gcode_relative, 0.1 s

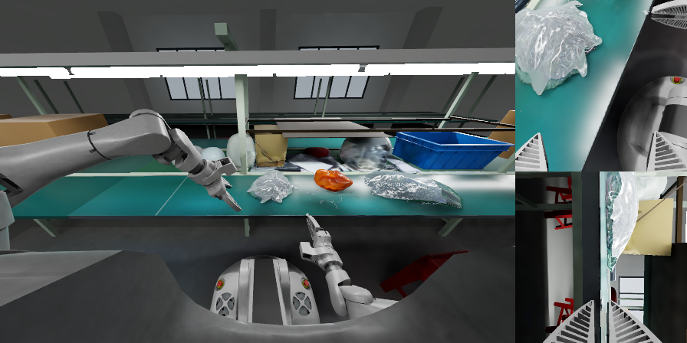R 275 -238 2, 100 0 -7, 7 0 100, 12. L 250 130 168, 40 -34 -85, -88 -41 -25, 119. Base. Camera -245 25 580, 87 0 -49, 0 -100 -1

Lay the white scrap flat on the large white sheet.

T1 G91 G1 X0.6 Y-0.9 Z0.2 A0.0 B0.0 C0.0 S12.0
T2 G91 G1 X0.0 Y0.0 Z0.0 A0.0 B0.0 C0.0 S118.9
